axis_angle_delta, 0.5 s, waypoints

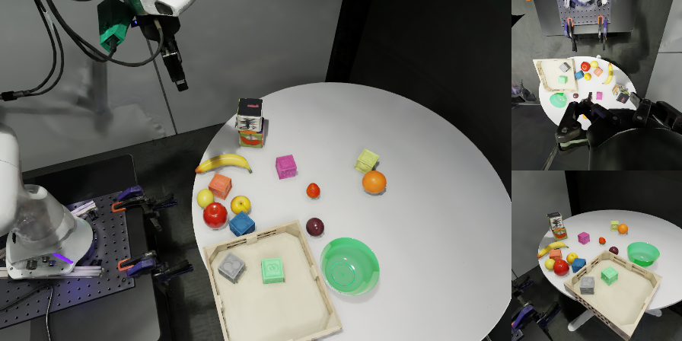R 406 113 435, 11 -7 -99, 2 100 -7, 88. Camera 386 -491 959, 17 52 -84, 95 -30 0

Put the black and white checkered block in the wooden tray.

position: 4.9 3.1 -4.8; rotation: 0.24 0.22 -0.95 5.6
